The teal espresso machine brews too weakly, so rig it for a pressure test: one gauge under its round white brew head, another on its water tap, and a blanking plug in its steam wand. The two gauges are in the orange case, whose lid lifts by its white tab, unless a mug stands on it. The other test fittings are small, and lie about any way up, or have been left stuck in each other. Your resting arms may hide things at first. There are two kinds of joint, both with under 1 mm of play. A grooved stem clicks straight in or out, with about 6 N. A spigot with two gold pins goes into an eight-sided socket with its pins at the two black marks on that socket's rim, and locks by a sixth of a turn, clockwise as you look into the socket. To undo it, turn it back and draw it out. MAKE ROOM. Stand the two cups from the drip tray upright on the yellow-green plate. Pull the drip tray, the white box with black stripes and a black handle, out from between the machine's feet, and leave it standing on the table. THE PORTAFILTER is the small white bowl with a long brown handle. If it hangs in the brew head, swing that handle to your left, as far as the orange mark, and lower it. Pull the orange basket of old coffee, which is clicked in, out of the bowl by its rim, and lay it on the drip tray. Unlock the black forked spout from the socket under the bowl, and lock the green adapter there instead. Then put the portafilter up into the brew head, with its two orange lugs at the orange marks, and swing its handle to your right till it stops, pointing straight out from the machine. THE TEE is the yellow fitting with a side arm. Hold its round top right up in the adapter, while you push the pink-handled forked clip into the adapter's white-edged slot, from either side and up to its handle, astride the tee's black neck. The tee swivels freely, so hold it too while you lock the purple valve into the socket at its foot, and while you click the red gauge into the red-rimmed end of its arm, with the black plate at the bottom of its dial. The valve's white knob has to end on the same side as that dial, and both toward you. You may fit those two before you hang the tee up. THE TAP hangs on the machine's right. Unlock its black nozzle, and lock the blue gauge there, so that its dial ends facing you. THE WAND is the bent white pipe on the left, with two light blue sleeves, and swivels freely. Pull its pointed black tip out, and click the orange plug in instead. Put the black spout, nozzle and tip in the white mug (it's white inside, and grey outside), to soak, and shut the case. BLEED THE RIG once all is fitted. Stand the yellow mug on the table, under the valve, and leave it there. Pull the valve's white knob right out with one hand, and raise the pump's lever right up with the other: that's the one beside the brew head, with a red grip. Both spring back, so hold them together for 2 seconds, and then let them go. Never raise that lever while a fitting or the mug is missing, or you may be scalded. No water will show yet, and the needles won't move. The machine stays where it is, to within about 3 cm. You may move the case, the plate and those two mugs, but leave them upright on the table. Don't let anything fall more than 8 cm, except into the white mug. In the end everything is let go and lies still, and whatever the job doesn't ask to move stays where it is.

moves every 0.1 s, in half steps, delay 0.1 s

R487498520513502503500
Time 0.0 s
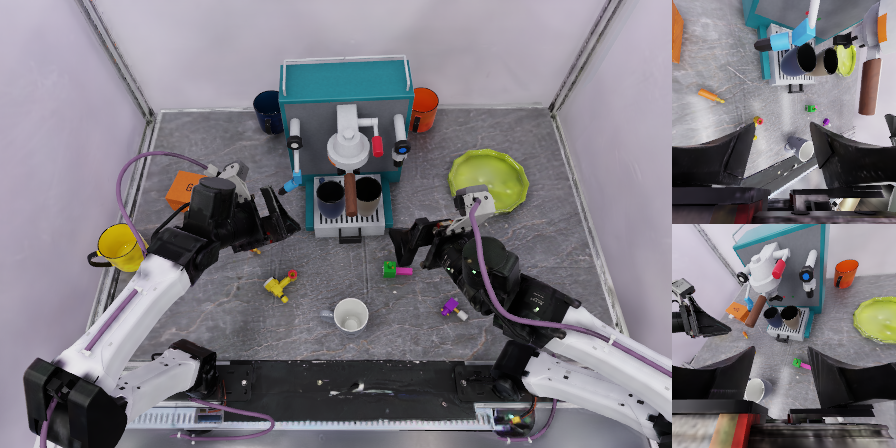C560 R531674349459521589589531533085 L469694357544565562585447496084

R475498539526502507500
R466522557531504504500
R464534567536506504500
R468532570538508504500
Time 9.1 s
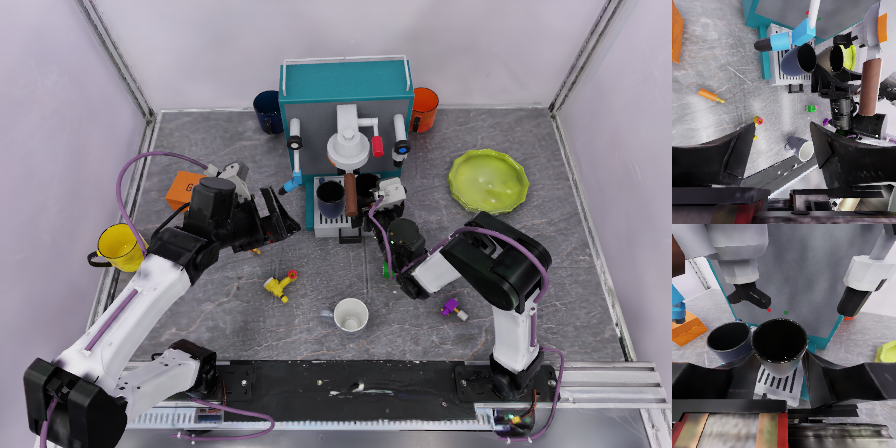C560 R511709390468498595595501532062 L469694357544565562585447496084

R500510500495500494490
R501518502495500494490
R501518502495500494490
R500516500495500494490
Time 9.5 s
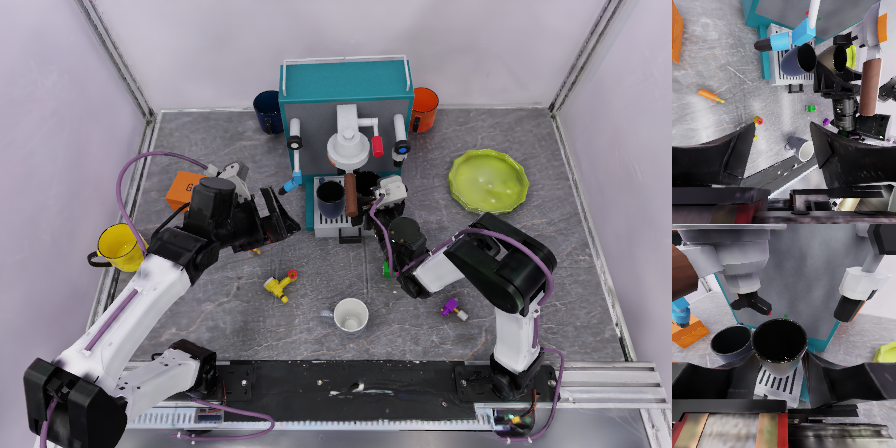C560 R511707390468497595595501532062 L469694357544565562585447496084

R498516501495500494490
R500516500495500494490
R501514502496500496490
R500514500496500496490
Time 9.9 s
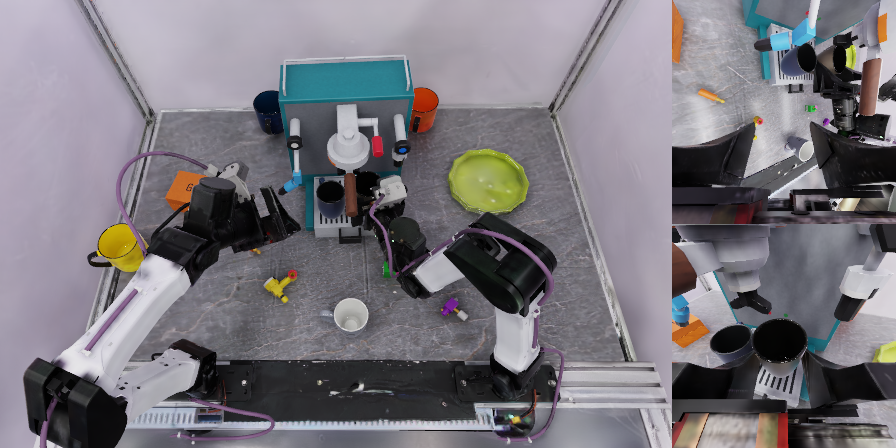C560 R511708390468498595595501532062 L469694357544565562585447496084

R498512501
R498508501
R499504503
hold
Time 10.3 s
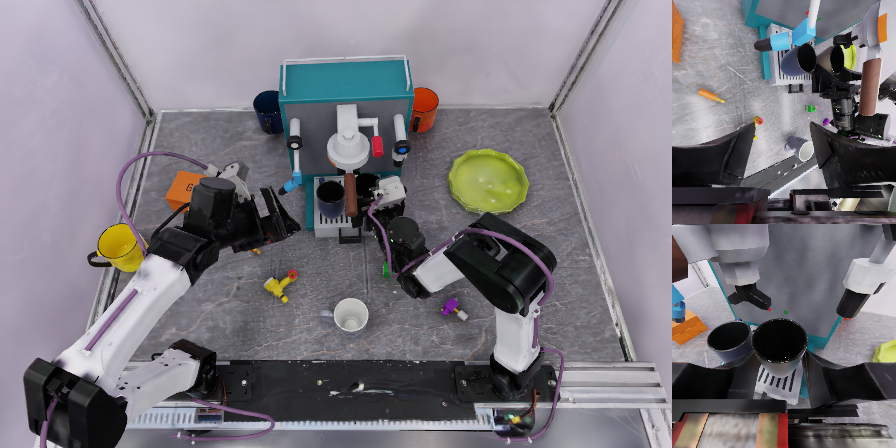C560 R512709390468500595595500532062 L469694357544565562585447496084

hold
R498496501
R496496502
R498496501
R499496503
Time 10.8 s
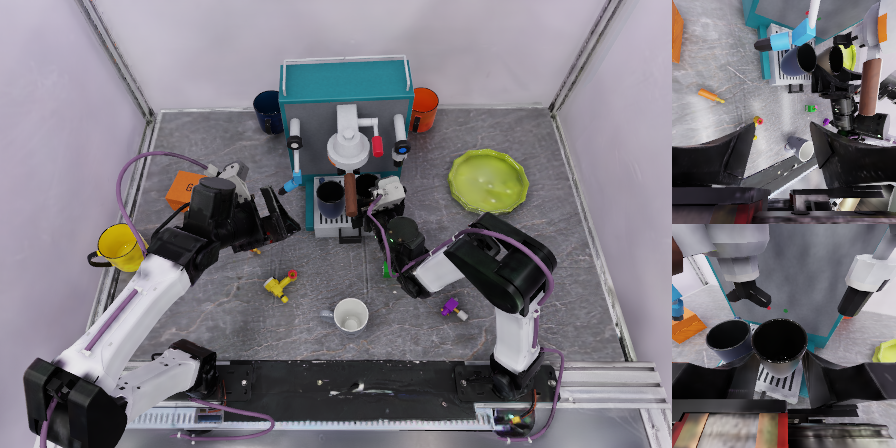C560 R512709390468501595595500532062 L469694357544565562585447496084

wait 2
R515498490503506501490
R533496481503514501490
R548496471501520502490
R562496462500524500490
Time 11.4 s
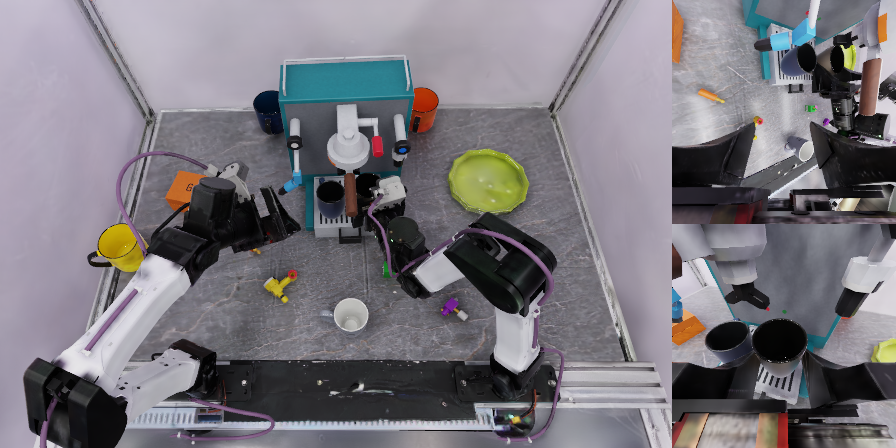C560 R513710390471501596596500529062 L469694357544565562585447496084

R566488462500526500490
R570482465503526501490
R582482472500530500490
R593484476499534498490
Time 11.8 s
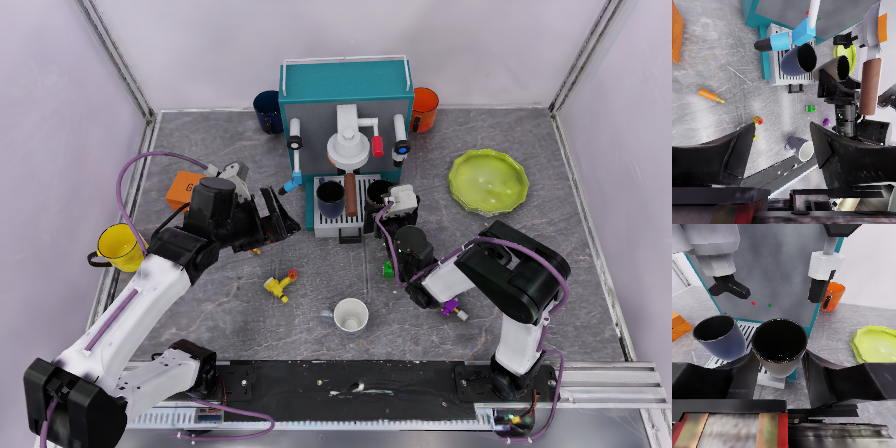C560 R521709385480501598598499520062 L469694357544565562585447496084

R607478491496538497490
R618478504495540494490
R629480525492544493490
R632486537489546492490
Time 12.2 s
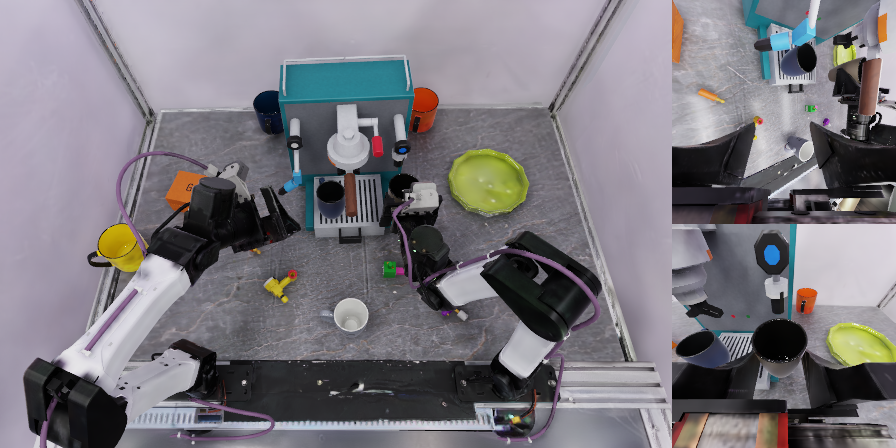C560 R533700385496498600600502504062 L469694357544565562585447496084

R629492552488546490490
R623486568490544494490
R621484580494544496490
R619490586495544498490
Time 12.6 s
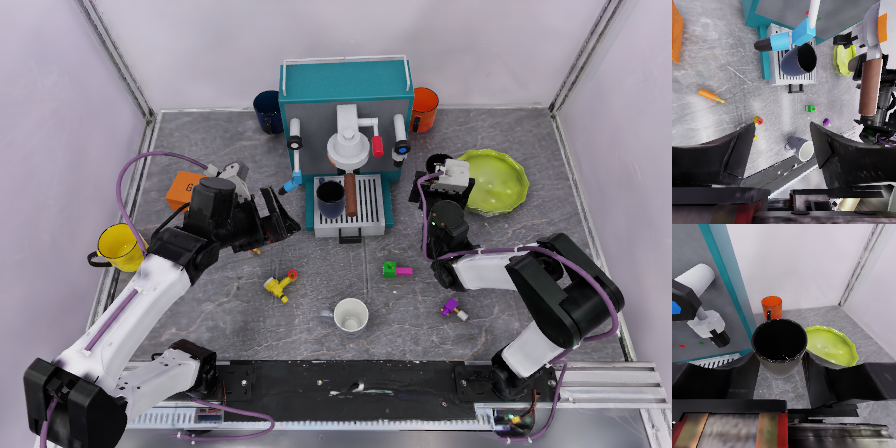C560 R553695395519498598598502481062 L469694357544565562585447496084

R617516587492544497490
R615542588489544496490
R614568580489542496490
R612580576490542498490
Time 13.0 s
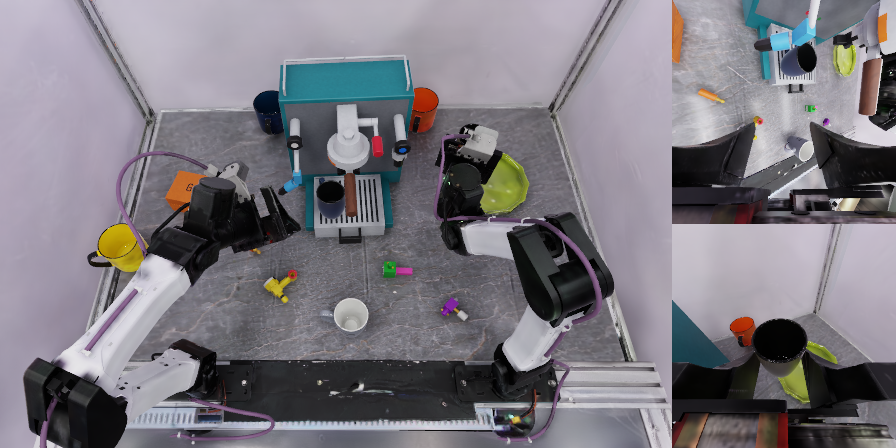C560 R569690408539496592592504461062 L469694357544565562585447496084

R600590562493538499490
R593590552497536499490
R571580534500528500490
R553570521502522499490
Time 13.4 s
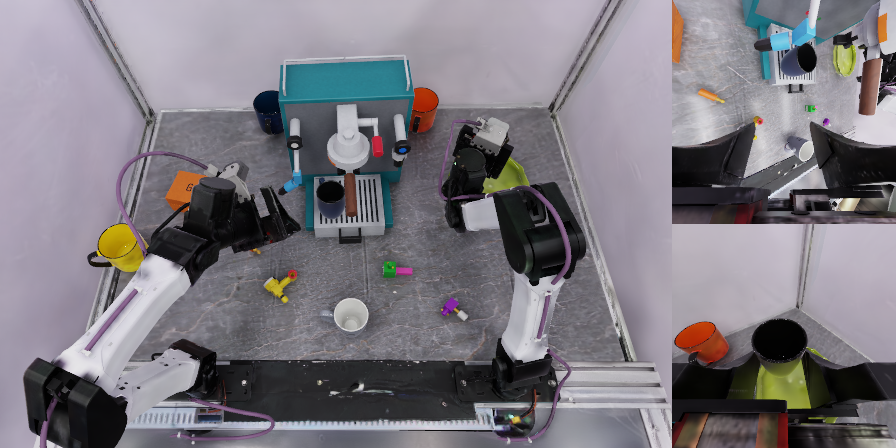C560 R586705421557500582582501443062 L469694357544565562585447496084

R533558508503514501490
R519552502503508501490
R513552498500506500490
R512556496497504499490
